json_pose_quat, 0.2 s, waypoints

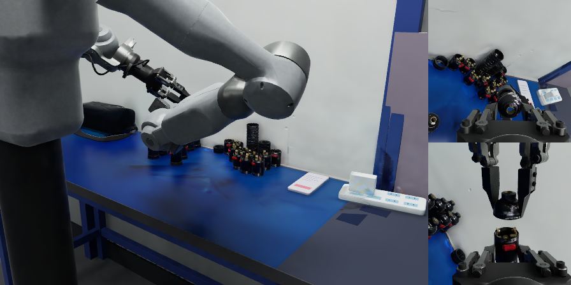R 529 -56 182, 95 29 -11, 25 -51 82, 34. L 493 -12 222, 47 -69 -56, -25 -71 66, 38. Camera -461 -743 475, 79 52 -31, 55 -83 0
{"right": {"position": [0.529, -0.056, 0.182], "rotation": [0.224, 0.599, 0.441, 0.630], "gripper": 0.034}, "left": {"position": [0.493, -0.012, 0.222], "rotation": [0.381, 0.882, -0.023, 0.276], "gripper": 0.038}}

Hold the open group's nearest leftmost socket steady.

{"right": {"position": [0.528, -0.056, 0.182], "rotation": [0.223, 0.598, 0.443, 0.629], "gripper": 0.020}, "left": {"position": [0.497, -0.014, 0.218], "rotation": [0.379, 0.883, -0.023, 0.277], "gripper": 0.028}}
